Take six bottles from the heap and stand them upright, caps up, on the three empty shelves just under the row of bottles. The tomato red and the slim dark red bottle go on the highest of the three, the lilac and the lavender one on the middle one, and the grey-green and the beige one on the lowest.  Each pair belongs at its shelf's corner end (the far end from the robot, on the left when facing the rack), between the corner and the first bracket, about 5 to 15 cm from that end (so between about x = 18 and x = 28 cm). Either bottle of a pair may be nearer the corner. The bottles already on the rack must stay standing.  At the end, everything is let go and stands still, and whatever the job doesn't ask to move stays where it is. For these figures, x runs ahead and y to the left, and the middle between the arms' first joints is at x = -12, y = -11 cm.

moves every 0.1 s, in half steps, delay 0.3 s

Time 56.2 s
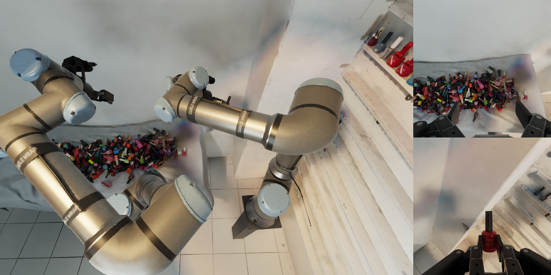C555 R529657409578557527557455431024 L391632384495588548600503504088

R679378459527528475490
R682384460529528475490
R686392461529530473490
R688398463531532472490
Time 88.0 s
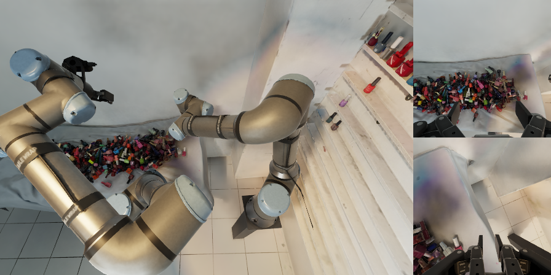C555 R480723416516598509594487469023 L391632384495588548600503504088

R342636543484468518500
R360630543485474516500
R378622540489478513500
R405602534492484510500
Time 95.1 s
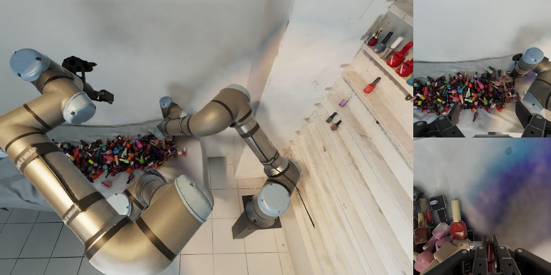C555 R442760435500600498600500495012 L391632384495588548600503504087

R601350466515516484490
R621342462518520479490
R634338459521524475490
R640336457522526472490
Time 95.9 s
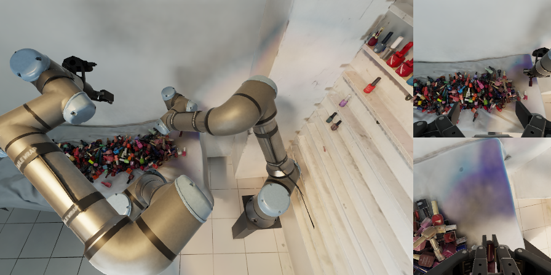C555 R465728428514599508597488481012 L391632384495588548600503504087

R648334458524528472490
R648334458524528472490
R648334458524526472490
R650334455524526472490
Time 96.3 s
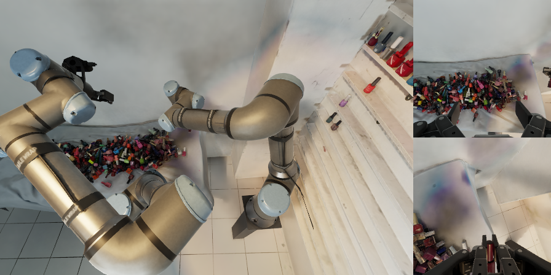C555 R482708423526595515592479468012 L391632384495588548600503504087

R650334455524526470490
R650334455522528470490
R648334456522528470490
R646332456524528472490
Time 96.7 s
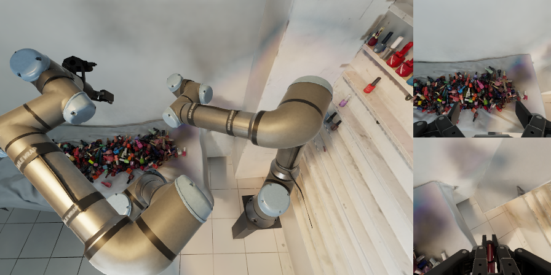C555 R500688418539589521585473455012 L391632384495588548600503504087

R646332456524528472490
R646332456524528472490
R646332456524526472490
R648332458524526472490
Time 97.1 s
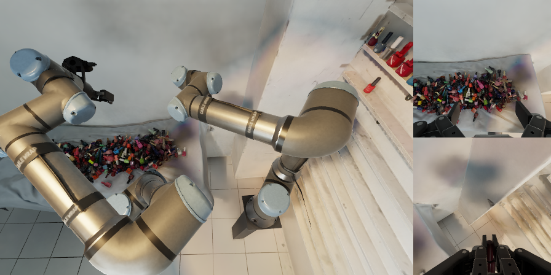C555 R518668412553582524575468443012 L391632384495588548600503504087

R648334458524528472490
R653340461524528472490
R657344462526530469490
R663354467526530469490
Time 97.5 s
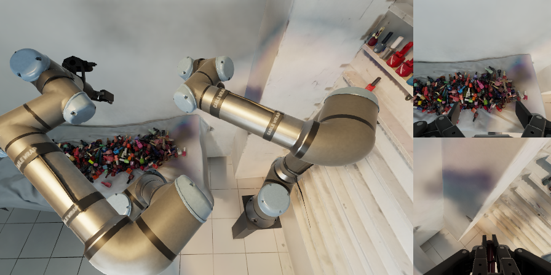C555 R535648407565572525564466432012 L391632384495588548600503504087

R667362470527532467490
R675372474527532467490
R679380477529534465490
R685392482531534464490
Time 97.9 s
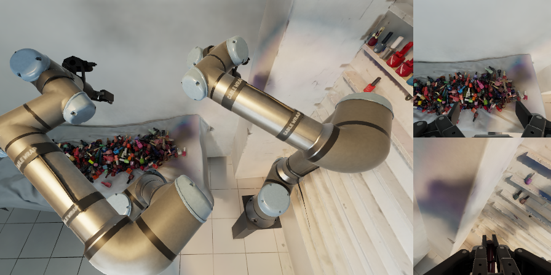C555 R554630403576561523551466421012 L391632384495588548600503504087

R690402487531536464490
R697414491532536462490
R704424496532538462490
R709432499534538459490
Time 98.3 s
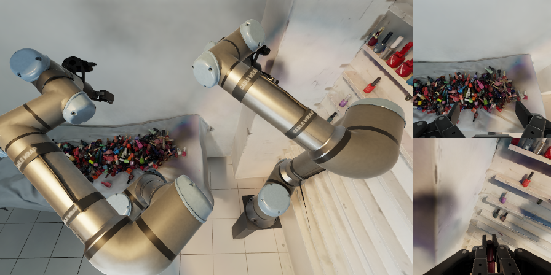C555 R576616400587546518534471411012 L391632384495588548600503504087

R714440502534540459490
R714444504533540457490
R717448505533540457490
R708454503530538462490
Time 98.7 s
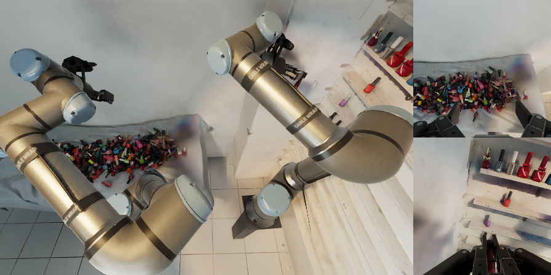C555 R601607400595529508515480403012 L391632384495588548600503504087

R699460501527534465490
R682472497521526475490
R669482494514518482490
R650492490510510490490
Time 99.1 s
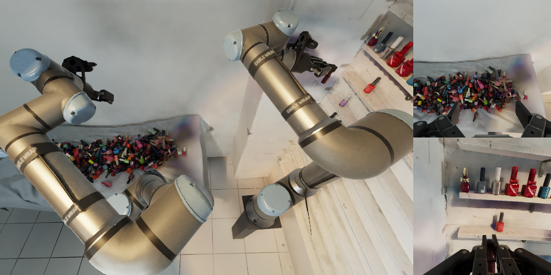C555 R626601401599512495496493400012 L391632384495588548600503504087

R637498489505506495490
R608508489
R584516491
R556514493
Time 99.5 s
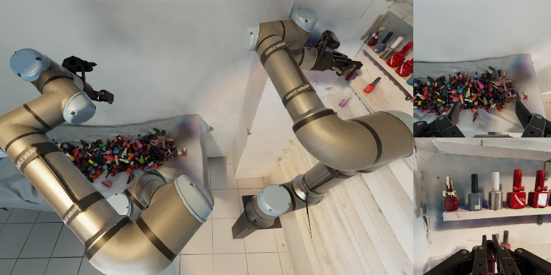C555 R646599400599506489489500401012 L391632384495588548600503504087

R534510494
R518506496
R508504498
R504502499
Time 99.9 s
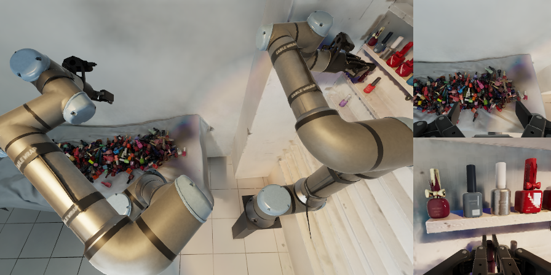C555 R655601399599505488488500401012 L391632384495588548600503504087

hold
hold
hold
hold
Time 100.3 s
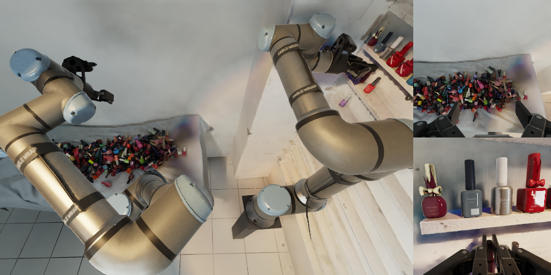C555 R656601399599505488488500401012 L391632384495588548600503504087

hold
R498500500
R498502500
hold
R500506500
R500506502
R500506502
R500506502
R500506500
R500508500
R500508500
R500508500
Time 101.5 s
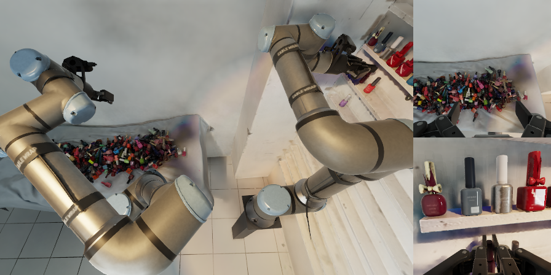C555 R656602399599505488488500401012 L391632384495588548600503504087

R502508500
R502508500
R502508500
R502508500
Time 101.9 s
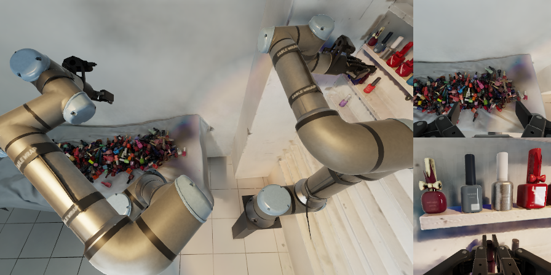C555 R656603399599505488488500401012 L391632384495588548600503504087

R502506500
R502506500
R500500500
hold
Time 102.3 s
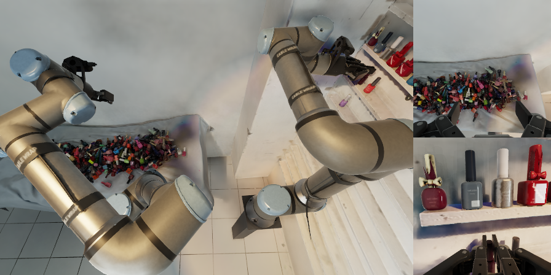C555 R656603399599505488488500401012 L391632384495588548600503504087

R500498500
R500496500
R500494500
R500494502
R500496502
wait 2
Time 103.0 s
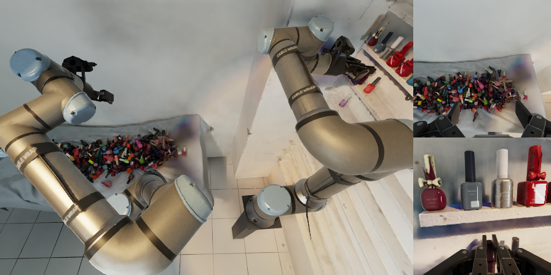C555 R656603399599505488488500401012 L391632384495588548600503504087

hold
R500500500500500500514 L497516505498500500460
R500500500500500500512 L494532512496502501460
R484500502500500500512 L489570525492502500460
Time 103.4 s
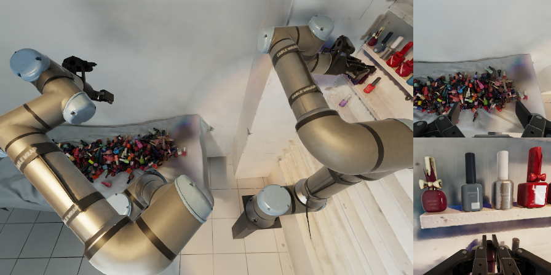C555 R656603399599505488488500401012 L391632384495588548600503504087

R466498504500500500512 L484604537487504499490
R428496508500500500508 L480640548484504500460
R398492511 L476666557479506499467
R382464503500502502500 L473684562477506499479
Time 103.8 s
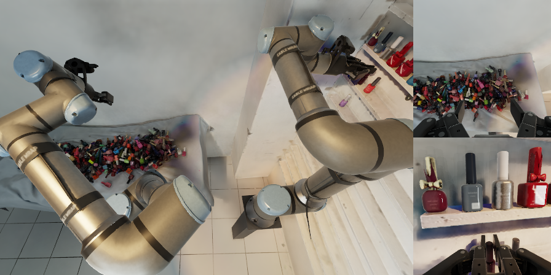C555 R655603399599505488488500401025 L390636386495589546600503504059

R377438491501502504500 L474694566477506499479
R395396471502504508500 L472698566475506500488
R412362455503506512500 L472700566475508500500
R429340442501508514500 L472702566475508500500
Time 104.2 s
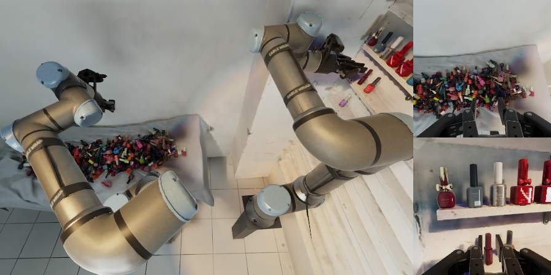C555 R643600400599506487487500401024 L387656393497592539600503501028

R442326433502508516500 L472702566475508500500
R450336436501508514500 L472702566475508500500
R458350442501508514500 L472704566475506500500
R466380452500506510500 L472704566475506500500
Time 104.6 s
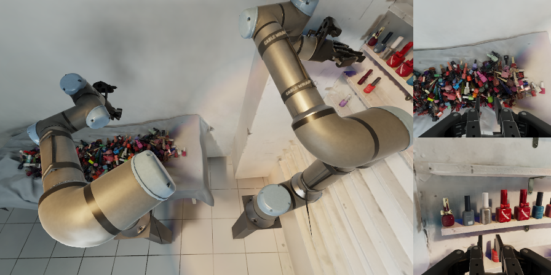C555 R633584395598510485485500401024 L383680402498596529600503498026

R475406463502506508500 L472704566475506500500
R484438475501504506500 L472704566475508500500
R490462484 L473702568477508499500
R494480491 L471700568477508499500
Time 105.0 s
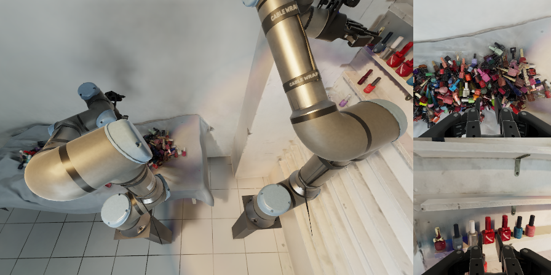C555 R628567389597516482482500402024 L380704410499598519600502495026

R497490495 L471700568478508501500
R498496499 L470696575478506501500
L467694581478506501500
L466684592482504500500
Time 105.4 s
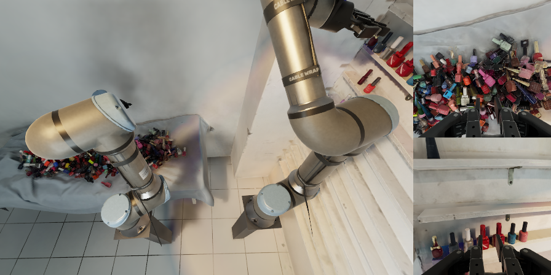C555 R627562387597517481481500402024 L376728418500600509600501491026

L464674603484504500500
L465652605488504501500
L467632604492504500500
L471602589494502499500
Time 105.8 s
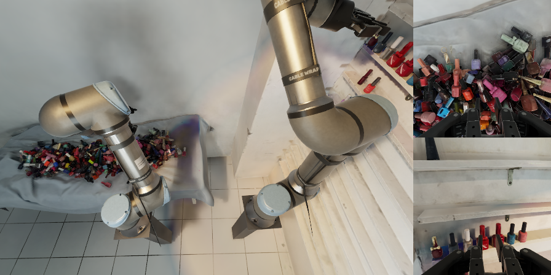C555 R627562387597517481481500402024 L372750428500600501599500489026

L478580573
L485552549
L493532530
L495518515
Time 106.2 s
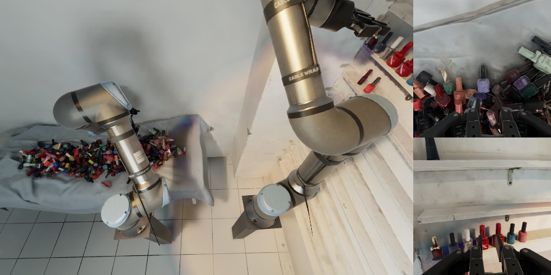C555 R627562387597517481481500402024 L368765440500600497599500488026

L497510507
L499506502
L500502502
hold
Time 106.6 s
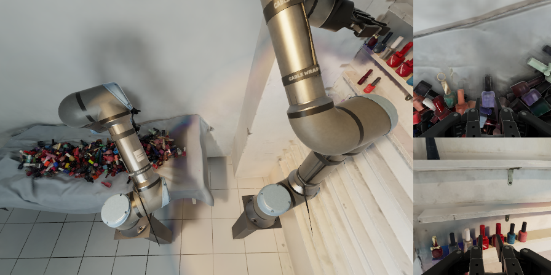C555 R627562387597517481481500402024 L367769443500600497599499488026

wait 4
L501506504
L504514507
L502514508
L503518512500498500500
L503520514
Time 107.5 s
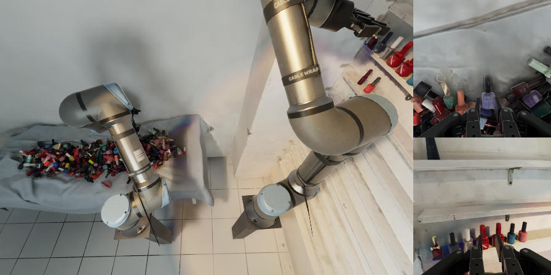C555 R627562387597517481481500402024 L367769444500600496599499488026

L506522515
L506526515500496500500
L506526515
L506528515
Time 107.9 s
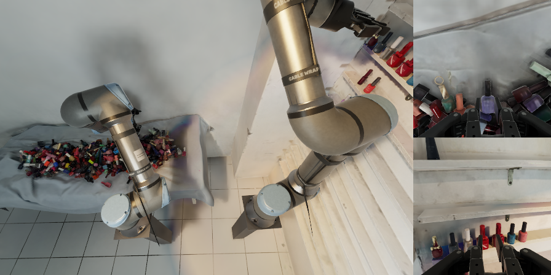C555 R627562387597517481481500402024 L368772445500600496599499488026

L503528514
L503526512
L502526508
L501524506
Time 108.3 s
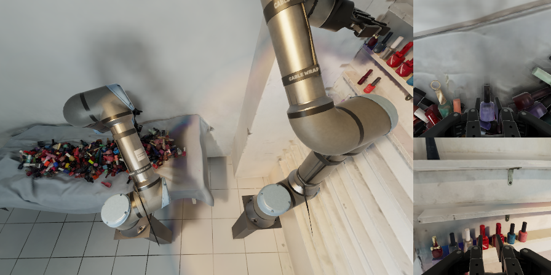C555 R627562387597517481481500402024 L368775447500600496599499489026

L501524504
L500522502
L500520502
L500518502
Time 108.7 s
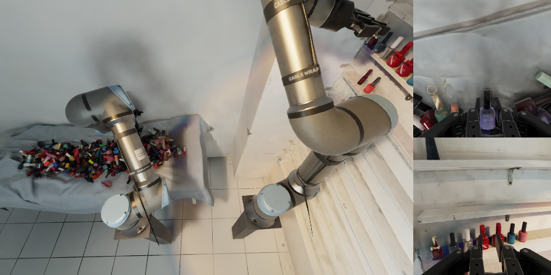C555 R627562387597517481481500402024 L369778448500600496599499490026

L500516500
L500512500
L498510500
L498506500
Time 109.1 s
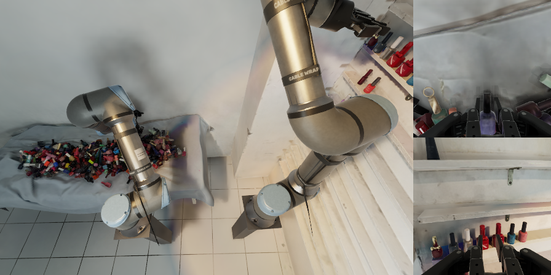C555 R627562387597517481481500402024 L369780448500600496599499490026

L498504500500498500474
L499502502500498502474
L498502500500498502474
hold
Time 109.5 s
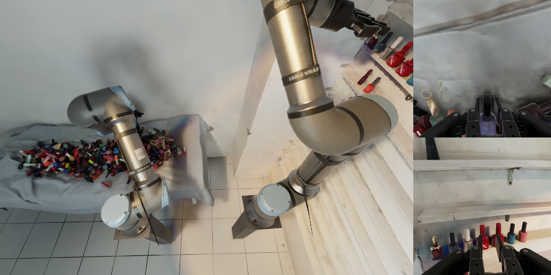C555 R627562387597517481481500402024 L369781448500600496599499490026

L500500500500500500486
L502500500500500500488
L502500500500500500488
L502500500500500500488
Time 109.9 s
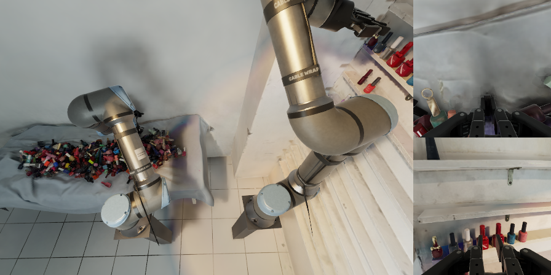C555 R627562387597517481481500402024 L368781448500600496600500491012

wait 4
L500492502
L500484502
L501478504
L499472506
L498468509
L498466511
L498466511
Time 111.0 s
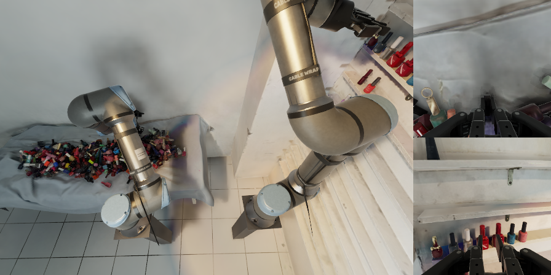C555 R627562387597517481481500402024 L369780448500600496600500491012

L499464513
L498464511
L498468511
L498476509
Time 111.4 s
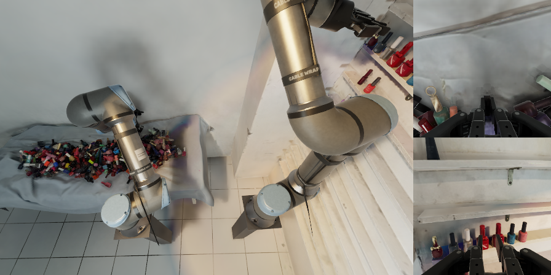C555 R627562387597517481481500402024 L369777448500600496600500491012

L497484507
L497488507
L497492505
L497494505
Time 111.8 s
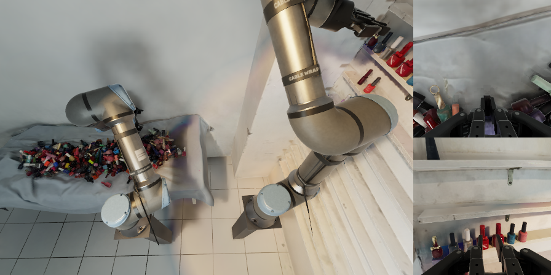C555 R627562387597517481481500402024 L369774449500600496600500491012

L499496502
hold
hold
hold
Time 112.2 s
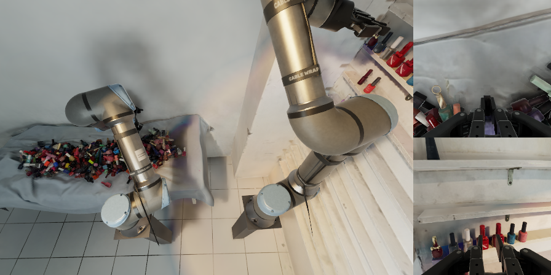C555 R627562387597517481481500402024 L369773450500600496600500491012

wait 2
L501484498
L505464497
L515424493
L522388489
L549364481505504495490
L574350475508506492490
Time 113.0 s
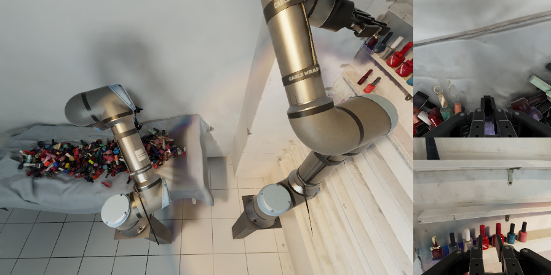C555 R627562387597517481481500402024 L369770450499600497600500491012

L613358466517512486490
L644370458522516481490
L668382455528518477490
L682390452531520474490
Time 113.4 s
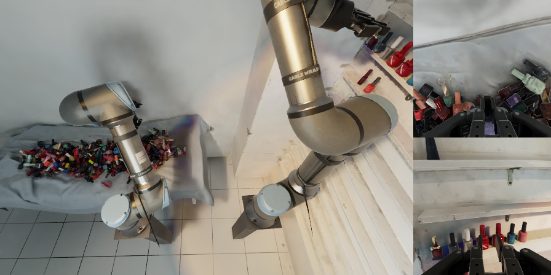C555 R627562387597517481481500402024 L375754448502600499599498489012

L690394450533520474490
L694396449533520474490
L694398449533522474490
L695398449533522474490
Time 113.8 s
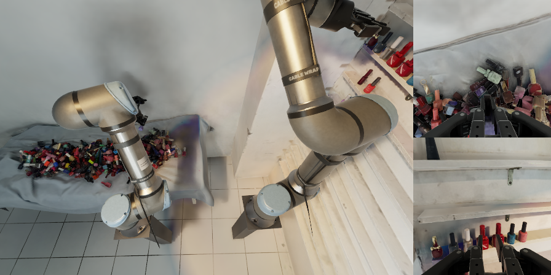C555 R627562387597517481481500402024 L395740443511599510598491481012

L695398449534522472490
L695398449534522472490
L695396449534522472490
L695396449533522472490
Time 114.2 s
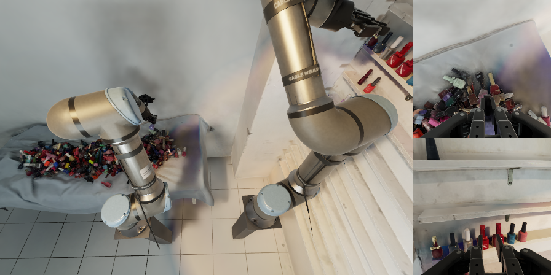C555 R627562387597517481481500402024 L418727437523595522594483471012

L695396447533522474490
L695396447533520474490
L695396447533520474490
L695396447534520472490
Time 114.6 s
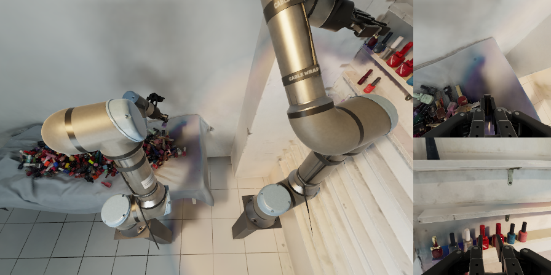C555 R627562387597517481481500402024 L442715431537587533589478460012

L695396447534522472490
L695396447534522472490
L695396445533522472490
L695396445533522474490
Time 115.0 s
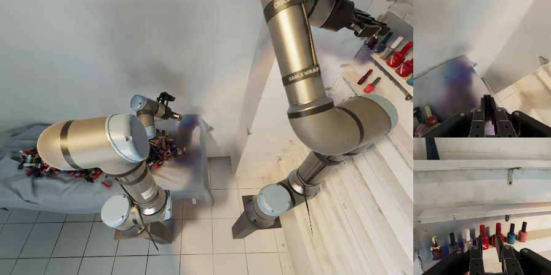C555 R627562387597517481481500402024 L465702426549577541583475449012

L695396445533522474490
L695396445533522474490
L697398444533522472490
L695396445533522472490
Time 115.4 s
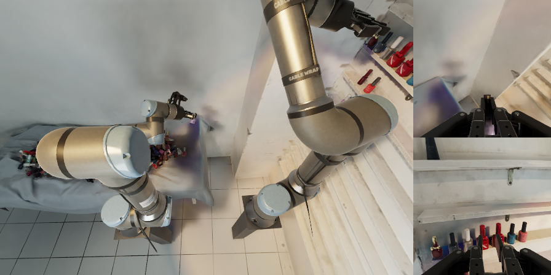C555 R627562387597517481481500402024 L488689420561565546575474439012

L695396445533520472490
L695396445534520472490
L695398447533520472490
L697398446533520474490
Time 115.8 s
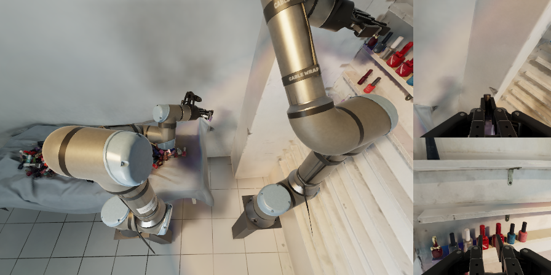C555 R627562387597517481481500402024 L512677413571550548566475429012

L697402446531520474490
L699406446531520474490
L699412446529518475490
L701416447528518477490
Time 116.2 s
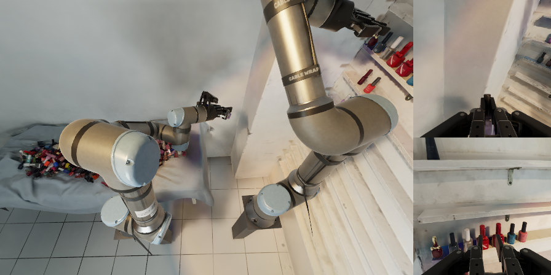C555 R627562387597517481481500402024 L535664407580535548557479420012

L703422447526516478490
L706426448526516480490
L708434448524516480490
L710438448523514482490
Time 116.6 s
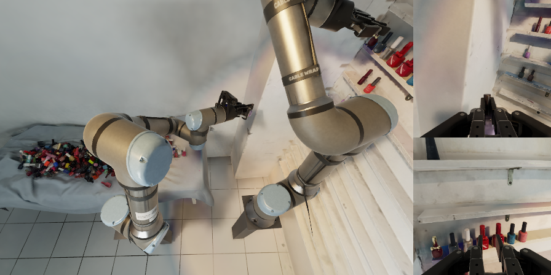C555 R627562387597517481481500402024 L559653401587521545549484414012

L710444449521514483490
L712448449519512483490
L714454449519512485490
L714456449517510486490
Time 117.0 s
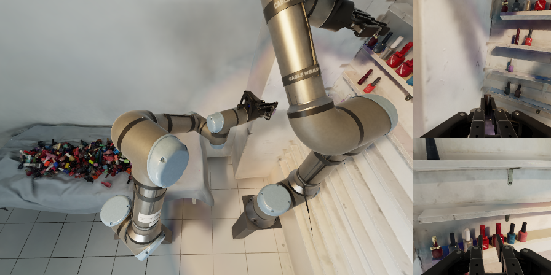C555 R627562387597517481481500402024 L583645395591509541542490410012

L716460450517510486490
L716462450516510488490
L707466456516510488490
L701470462514508489490
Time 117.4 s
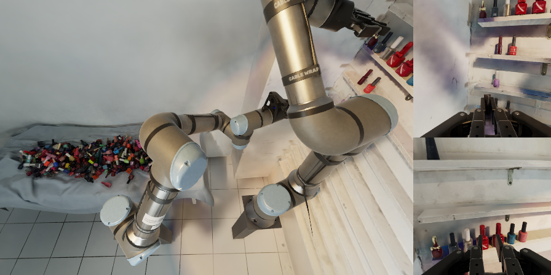C555 R627562387597517481481500402024 L609639390593500537537494407012

L682480479510506491490
L667488494507504494490
L650498510505504497490
L636504522
